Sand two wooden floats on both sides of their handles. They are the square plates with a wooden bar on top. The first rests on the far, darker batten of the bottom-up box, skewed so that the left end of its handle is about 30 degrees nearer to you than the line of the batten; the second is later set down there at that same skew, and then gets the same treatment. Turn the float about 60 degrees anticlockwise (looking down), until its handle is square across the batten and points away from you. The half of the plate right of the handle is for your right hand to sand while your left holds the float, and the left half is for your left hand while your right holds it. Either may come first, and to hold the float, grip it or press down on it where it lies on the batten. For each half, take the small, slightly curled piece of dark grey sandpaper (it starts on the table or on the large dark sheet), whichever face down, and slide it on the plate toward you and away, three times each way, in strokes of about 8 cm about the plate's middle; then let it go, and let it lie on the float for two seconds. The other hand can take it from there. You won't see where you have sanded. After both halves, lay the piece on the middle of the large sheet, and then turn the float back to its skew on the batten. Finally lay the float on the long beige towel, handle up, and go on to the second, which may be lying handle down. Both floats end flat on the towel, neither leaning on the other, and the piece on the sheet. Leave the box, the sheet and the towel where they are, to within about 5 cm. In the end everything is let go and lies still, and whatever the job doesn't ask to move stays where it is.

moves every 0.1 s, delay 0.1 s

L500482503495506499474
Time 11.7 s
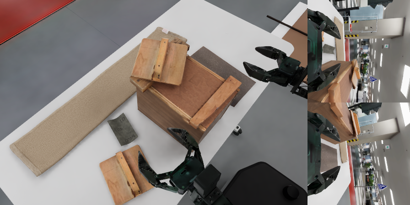C558 R569651391421508561562514577096e688626299 L491647317436504577577499564096e577627193

L500464506490512498474
L498449511489515501478
L498454516489515501490
L497459521489515501500
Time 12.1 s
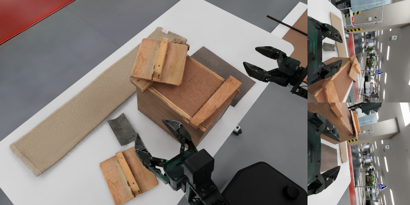C558 R569651391421508561562514577096e688626299 L493636321453521586588503547070e563625191

L496461524490515502500
L496465528490515502500
L497469531490514501500
L497474534490514501500
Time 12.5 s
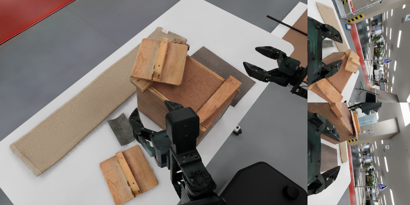C558 R569651391421508561562514577096e688626299 L494626331474537589596507526070e537623200

L498479536489514501500
L501485537489515500500
L503487539490515500500e446465549
L501492524494509500500e467473527
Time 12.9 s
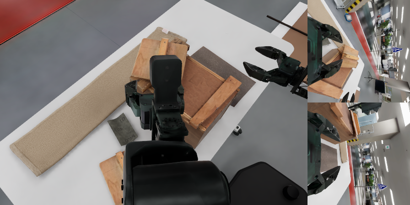C558 R569651391421508561562514577096e688626299 L495622345493551586600508504070e514616218

L502496520494508500500
L506501521492509499500
L505499523493509499500
L502497515496505500500e485478515
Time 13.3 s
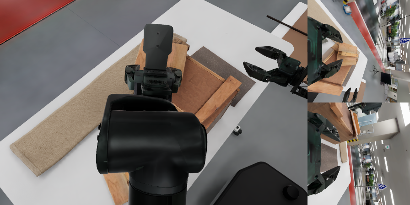C558 R569651391421508561562514577096e688626299 L497621353504559581599506491070e504608229

L501499511496504500500e487479510
L502502510495504500500
L503502511496504500500
L503501509497504500500
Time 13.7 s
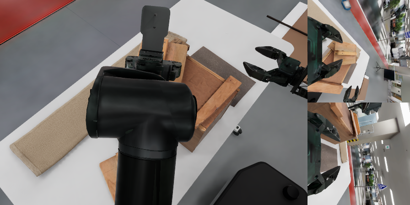C558 R569651391421508561562514577096e688626299 L498622357508563577599505485070e499601235

L502501507497503499500e493485506
L502500507498503499500e493484506
L500501507498503500500
L501502507497503500500
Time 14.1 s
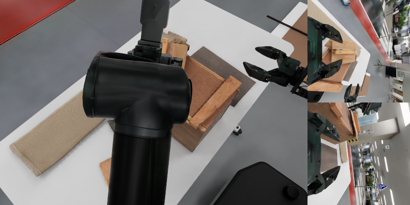C558 R569651391421508561562514577096e688626299 L499622360512566574598504480070e497597238

L501501505
hold
hold
hold
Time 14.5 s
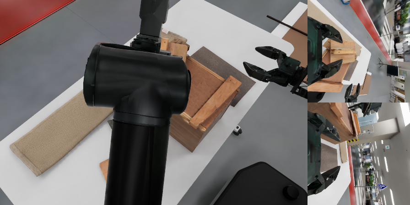C558 R569651391421508561562514577096e688626299 L500622361514567573598503479070e497596241

hold
L503508509500500500474
L506515518500500500474
L508518520500500500479
L506517517500500500491
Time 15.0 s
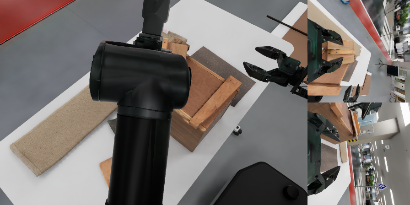C558 R569651391421508561562514577096e688626299 L501626367513567573598504479046e498597244

L505513514
L503508507
L501508504e499497500
L500509503e499498499
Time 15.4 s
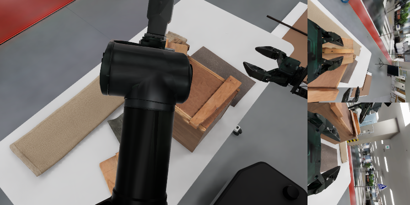C558 R569651391421508561562514577096e688626299 L503630371514567573598504479044e498599247

L500511502
L499508502
L500509502
L501508502
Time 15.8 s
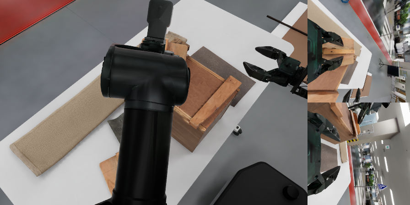C558 R569651391421508561562514577096e688626299 L502633371513567573598504479044e499599247

L502508502
L501506502
L501503501
hold
